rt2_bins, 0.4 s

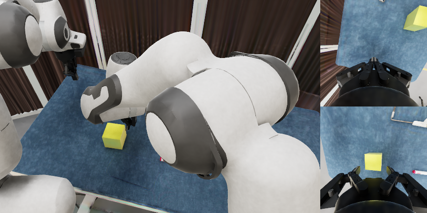R 398 222 121, -1 21 -98, 10 -97 -21, 85. L 559 462 162, 2 -3 -100, -96 -30 -1, 1. Camera -99 -95 872, 63 18 -75, 28 -96 0

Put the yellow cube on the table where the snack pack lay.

0 128 128 128 127 128 128 0 109 183 144 135 129 151 255
